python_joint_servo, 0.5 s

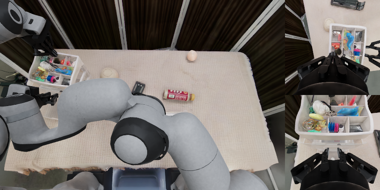R joints 33 62 56 -73 -88 98 66, 415 407 155, 59 -12 -80, -19 -98 0, 31. L joints 3 12 13 -109 -12 119 77, 587 378 255, 1 -14 -99, -98 18 -4, 1. Camera 141 -28 843, 37 -1 -93, -2 -100 0
right.servo_j([0.580, 1.081, 0.985, -1.273, -1.534, 1.714, 1.149])
right.gripper.move(0.031)
left.servo_j([0.053, 0.212, 0.224, -1.903, -0.209, 2.076, 1.346])
left.gripper.move(0.001)

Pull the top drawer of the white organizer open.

right.servo_j([0.580, 1.081, 0.985, -1.273, -1.530, 1.714, 1.149])
right.gripper.move(0.062)
left.servo_j([0.055, 0.247, 0.221, -1.926, -0.214, 2.095, 1.366])
left.gripper.move(0.000)
